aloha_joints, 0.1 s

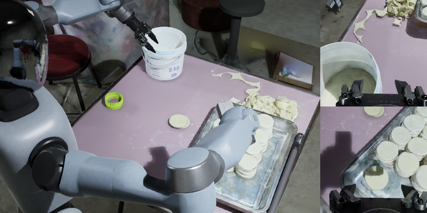R joints -106 -32 63 98 68 -29 -43, 495 -246 191, 19 40 -90, 91 -42 0, 84. L joints 149 41 -117 -48 -46 25 56, 728 358 194, 47 -40 -79, -75 -65 -12, 60. Camera -224 -858 1243, 46 58 -67, 78 -63 0
[2.602, 0.720, -2.036, -0.837, -0.808, 0.442, 0.983, 0.58, -1.851, -0.550, 1.104, 1.710, 1.190, -0.507, -0.753, 0.81]

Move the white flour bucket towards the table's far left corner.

[2.557, 0.625, -2.045, -1.015, -0.810, 0.524, 0.959, 0.58, -1.851, -0.550, 1.104, 1.710, 1.190, -0.507, -0.753, 0.83]
